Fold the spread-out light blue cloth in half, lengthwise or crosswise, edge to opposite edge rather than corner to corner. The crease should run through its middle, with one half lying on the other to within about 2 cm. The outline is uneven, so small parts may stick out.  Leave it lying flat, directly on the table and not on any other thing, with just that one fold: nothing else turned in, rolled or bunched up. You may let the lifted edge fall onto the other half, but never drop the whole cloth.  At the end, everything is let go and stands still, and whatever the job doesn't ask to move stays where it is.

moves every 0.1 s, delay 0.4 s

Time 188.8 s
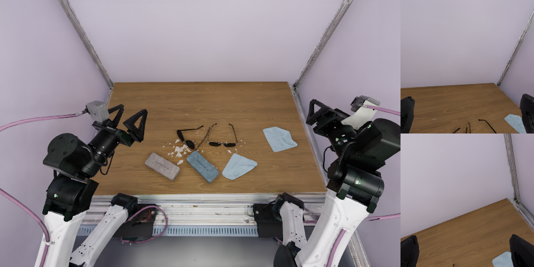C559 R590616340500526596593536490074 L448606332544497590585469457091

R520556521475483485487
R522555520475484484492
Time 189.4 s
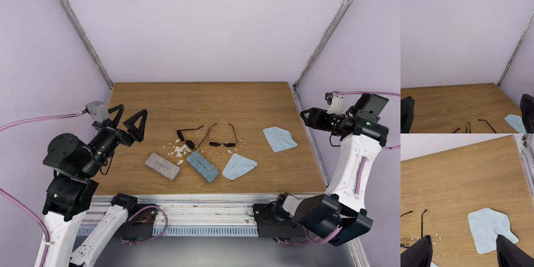C559 R601649355484568571597523500051 L448606332544497590585469457091

R521563514472485484500
R521562513472485484500
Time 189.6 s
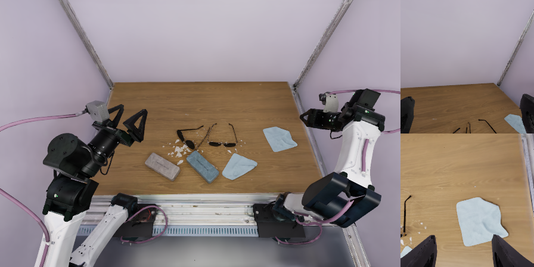C559 R605659359483579559598518503042 L448606332544497590585469457091

R518557509473486485500
R516552506475488486500
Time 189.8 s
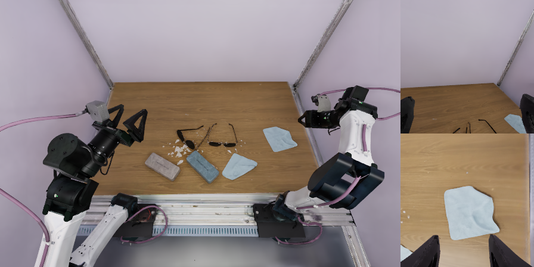C559 R608670363484588546599514508041 L448606332544497590585469457091

R511540503479489488500
R509531501482491490500
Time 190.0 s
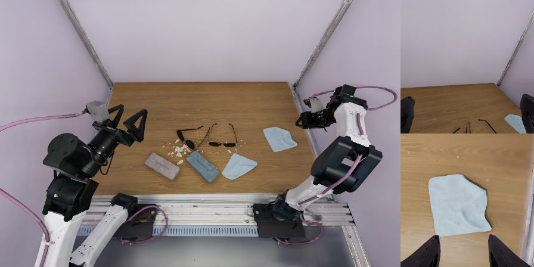C559 R611682366487594531599509513041 L448606332544497590585469457091

R506520499487493492500
R504512498490494494500
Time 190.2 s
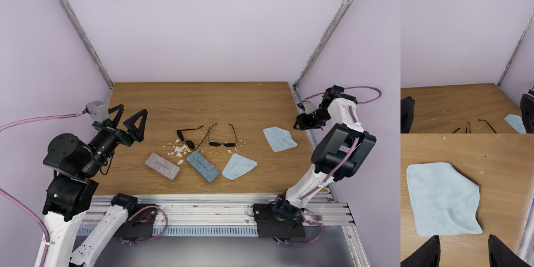C559 R614692368491598518598506518041 L448606332544497590585469457091

R502504496493495496500
R500498498496496497500
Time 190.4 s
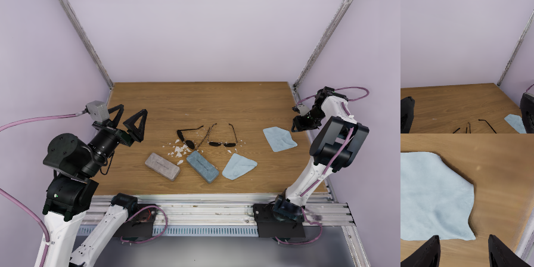C559 R615699369494599508598504521041 L448606332544497590585469457091

R499495498497497498500
R497494497497497499500
